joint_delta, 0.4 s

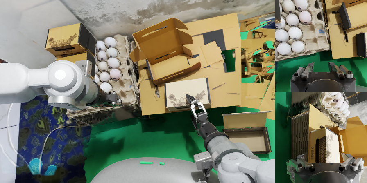R joints -20 31 -75 108 -13 -28 26, 391 -100 212, 73 48 -49, 52 8 85, 96. L joints 146 47 -87 -115 -158 8 -59, 370 138 284, 10 0 -100, 6 -100 1, 38. Camera 161 -203 1006, 32 33 -89, 10 -94 -32

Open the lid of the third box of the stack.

R478514520486498495512501 L528479463494506502471490
